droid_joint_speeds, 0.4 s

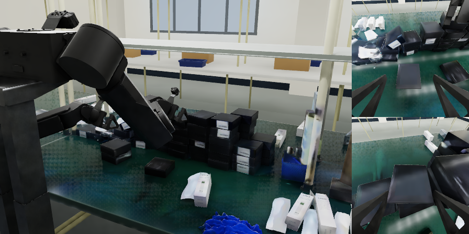R joints -43 0 50 -62 -23 -62 43, 625 -90 190, 78 -29 -56, -32 -95 4, 99. L joints 5 -22 -34 114 13 31 -52, 417 147 182, 81 -12 -57, -14 -99 0, 99. Camera -549 -744 627, 83 47 -31, 50 -87 0

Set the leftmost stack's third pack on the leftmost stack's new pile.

[0.00, -0.05, -0.06, 0.08, -0.06, 0.06, -0.13, 0.00, 0.00, 0.00, 0.00, 0.00, 0.00, 0.00, 0.00, 0.00]
